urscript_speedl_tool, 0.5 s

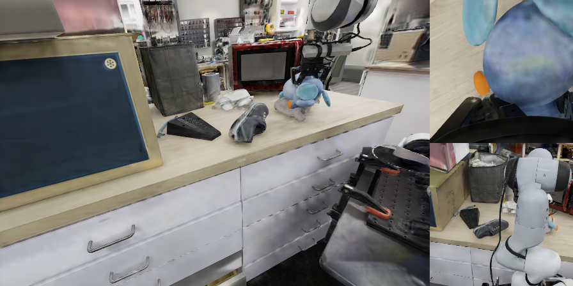R 358 188 725, 1 99 11, -99 -1 14, 55. Camera 283, -4 48 88, 100 9 0

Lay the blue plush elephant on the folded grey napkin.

speedl(in_tool([0.000, 0.000, -0.001, 0.01, 0.00, 0.00]), a=5)
rq_move(1)
